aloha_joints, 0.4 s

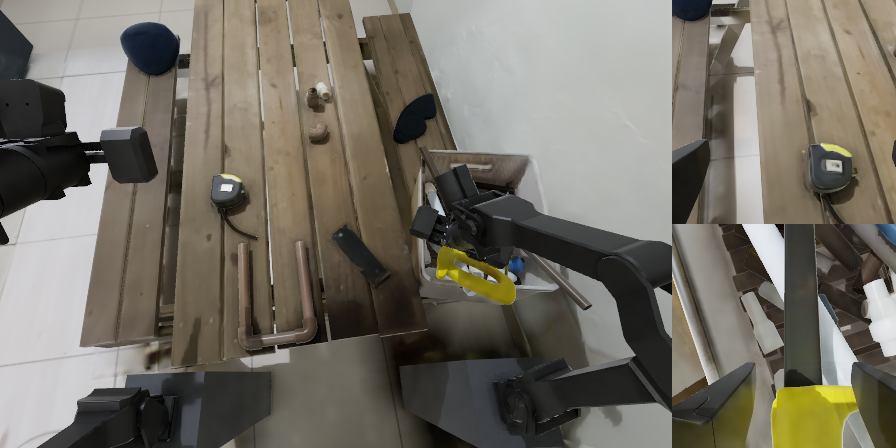R joints 17 97 48 -28 13 42, 304 -259 3, 26 -16 -95, -45 -89 3, 43. L joints -1 70 74 -44 1 -1, 354 301 289, 77 -3 -64, -1 -100 3, 85. Camera 59 4 655, 41 -2 -91, -4 -100 0
[-0.014, 1.222, 1.285, -0.759, 0.019, -0.024, 0.99, 0.295, 1.700, 0.833, -0.495, 0.232, 0.731, 0.50]

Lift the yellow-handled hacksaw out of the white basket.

[-0.014, 1.222, 1.285, -0.759, 0.019, -0.024, 0.99, 0.229, 1.864, 0.800, -0.275, 0.191, 0.683, 0.47]
